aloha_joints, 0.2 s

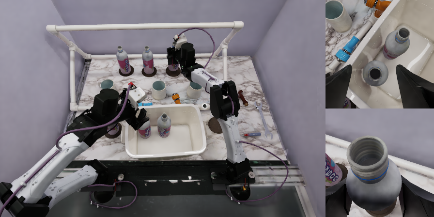R joints 21 141 115 14 0 -2, 655 -53 144, 91 35 -21, 37 -93 2, 64. L joints -36 53 52 -28 14 7, 224 104 237, 55 -69 -47, -78 -62 0, 74. Camera -112 25 855, 49 -1 -87, -2 -100 0
[-0.631, 0.924, 0.900, -0.480, 0.248, 0.127, 0.80, 0.362, 2.453, 2.005, 0.251, -0.006, -0.032, 0.69]

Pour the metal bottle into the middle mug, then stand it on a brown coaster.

[-0.631, 0.924, 0.900, -0.480, 0.248, 0.127, 0.80, 0.360, 2.489, 2.041, 0.254, -0.003, -0.016, 0.62]
